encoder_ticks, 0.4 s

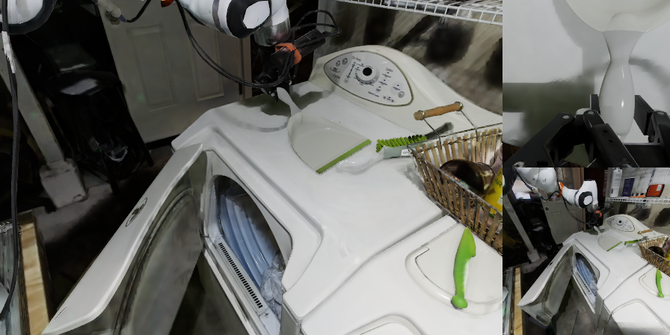R joints -1 41 8 -75 -1 132 -85, 803 85 90, 26 10 -96, -96 -2 -26, 35. Camera 285 -541 450, 44 67 -61, 82 -57 -3
2039,2515,2140,1191,2034,3545,1076,35

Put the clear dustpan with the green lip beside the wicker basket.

2038,2490,2141,1207,2036,3503,1075,0
